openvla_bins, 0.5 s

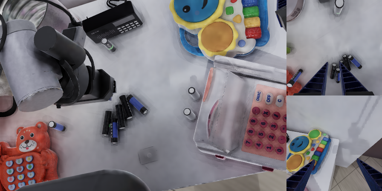R 267 -187 703, -14 -55 82, 87 -46 -16, 103. L -83 4 887, 30 13 95, 95 -12 -28, 29. Camera 835, -30 -24 -92

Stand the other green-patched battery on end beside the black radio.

128 128 128 128 128 128 255 126 135 122 97 132 143 73
